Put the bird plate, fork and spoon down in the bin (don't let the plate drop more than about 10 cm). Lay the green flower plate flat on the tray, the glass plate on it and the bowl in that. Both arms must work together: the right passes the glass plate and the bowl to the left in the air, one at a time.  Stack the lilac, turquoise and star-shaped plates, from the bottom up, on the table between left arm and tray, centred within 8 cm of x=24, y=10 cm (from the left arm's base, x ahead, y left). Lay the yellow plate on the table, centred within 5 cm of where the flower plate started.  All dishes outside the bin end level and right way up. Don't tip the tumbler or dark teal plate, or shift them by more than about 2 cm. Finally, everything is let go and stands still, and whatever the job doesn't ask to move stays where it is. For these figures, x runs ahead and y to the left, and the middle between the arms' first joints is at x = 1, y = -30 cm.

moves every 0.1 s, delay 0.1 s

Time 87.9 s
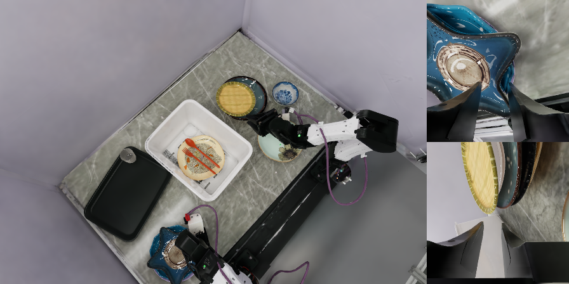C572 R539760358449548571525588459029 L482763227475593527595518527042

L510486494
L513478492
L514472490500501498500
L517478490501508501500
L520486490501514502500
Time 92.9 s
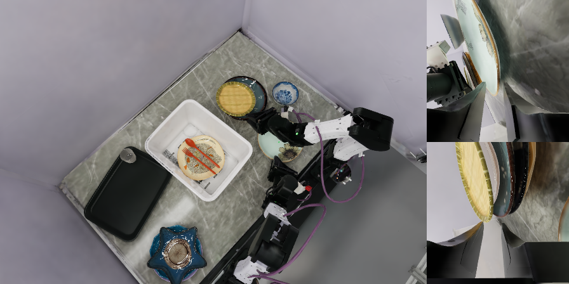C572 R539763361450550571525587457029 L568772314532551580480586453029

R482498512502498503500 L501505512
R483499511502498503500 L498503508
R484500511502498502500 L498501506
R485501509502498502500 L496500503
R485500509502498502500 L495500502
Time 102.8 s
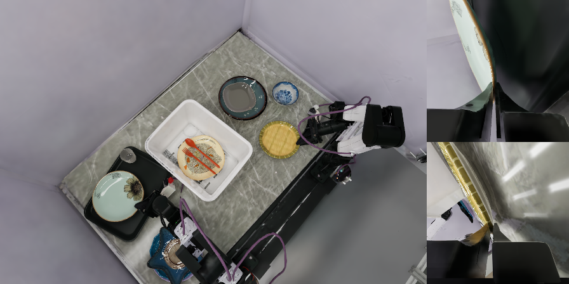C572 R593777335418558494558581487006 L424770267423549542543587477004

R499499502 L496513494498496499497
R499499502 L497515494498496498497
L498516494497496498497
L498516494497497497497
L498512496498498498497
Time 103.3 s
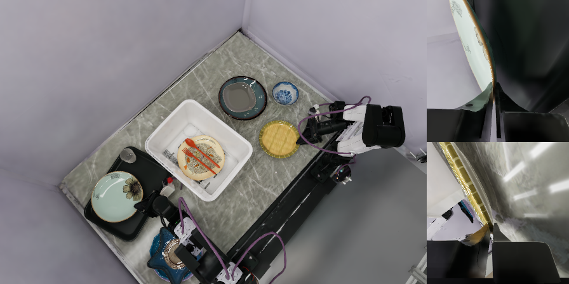C572 R593777336418557494557581487006 L423771266422548540543588478004

L498505498
L497499500
L497497500
L497497500
L498498499
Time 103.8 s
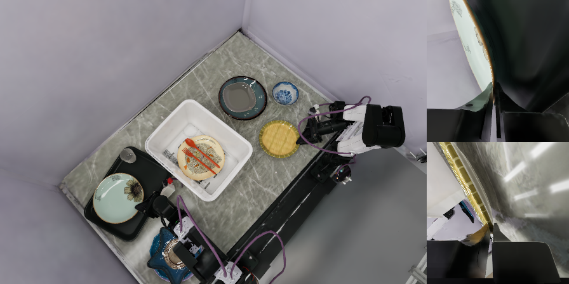C572 R593777336418557494557581487006 L423773266422550539545587478004

L500500499
hold
hold
hold
R498497500500500500525 L500498500500500500527
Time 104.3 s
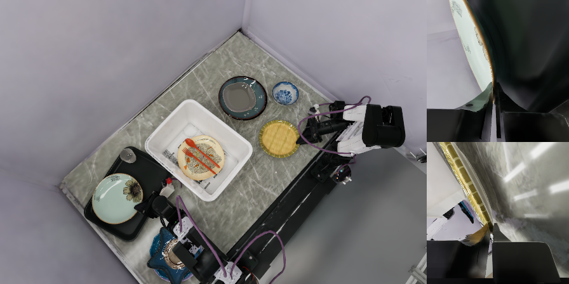C572 R593777336418557495557581487006 L423773266422550538544587478004

R496493501500500500525 L499495500500499500527
R496494501500500500522 L500497500500500499523
R498497501 L503503498498500497500
R507495499 L512502494498501496500
R515492499 L518499491497501496500
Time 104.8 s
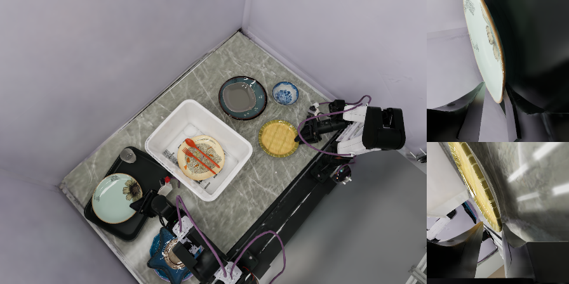C572 R591775337417555496555582487030 L421770266420546538542589481030

R521487494 L525494488497501496500
R524486486499498497500 L533495485497501495500
R522479480498494497500 L532489483497502495500
R521473480498491497500 L529483481496503495500
R509474507500486495500 L510469486496506496500
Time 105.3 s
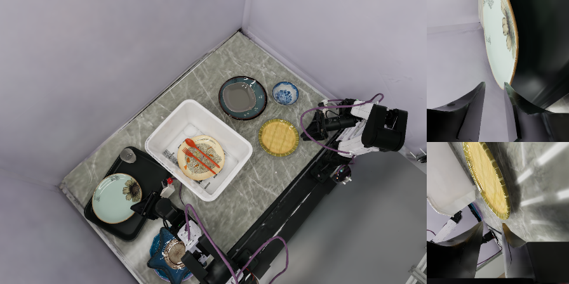C572 R597768340415552501552584485030 L425759264417539540536592485030

R497479531500484493500 L495465490494508495500
R472483540500482492500 L484467497491513493500
R454487539497485491500 L481467507490518492500
R441489537498488491500 L512475512487527488500
R437490542500491492500 L542485513485533484500
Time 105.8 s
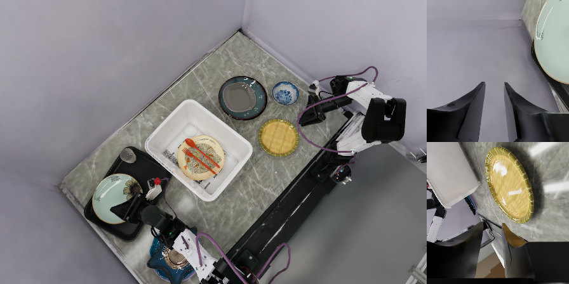C572 R589757353418556485556583502030 L415729261415525546524597491030

R440494554502491492500 L574504517482535481500
R444498562504491492500 L590515523482535479500
R448502565506490491500 L596528531481532478500
R450505563507488490500 L599539537479530477500
R454509554507487488500 L598542536478527478500
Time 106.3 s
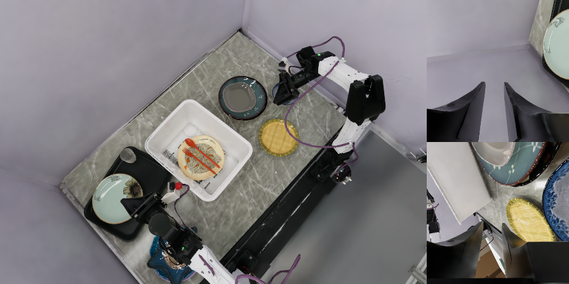C572 R562751375422557475555582515030 L436710268433530568520595477030

R458512548506486488500 L595540531478524480500
R471522535505488488500 L593538525478522483500
R483531525504490488500 L590536519477519484500
R499537509502493488500 L589536516476517485500
R507537502502495489500 L587535514476516487500
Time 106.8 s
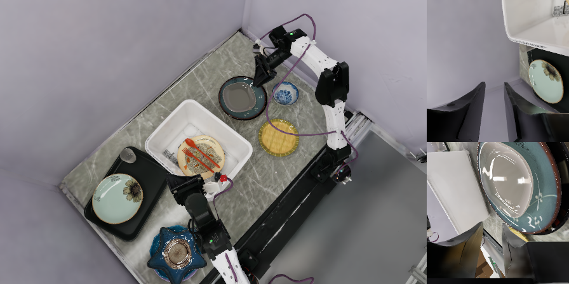C572 R544754394428561468555579527030 L470708286461542582516591461030

R510528498503496491500 L582535511476515489500
R509521499504497492500 L575539510475513490500
R508519499504497492500 L563542507474511492500
R508519499504498492500 L554543504474509493500
R508519499504498492500 L541542498476507495500
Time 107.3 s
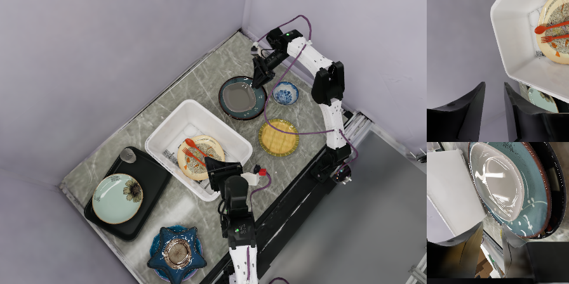C572 R544757394429562466556578527030 L499704297482550585511586451030

R508519499504498492500 L533540494478505496500
R507516500504498493500 L521541489480503497500
R505512501504498495500 L513541487481502497500
R504507502503499497500 L507541486481501497500
R502505502 L506540486482501498500
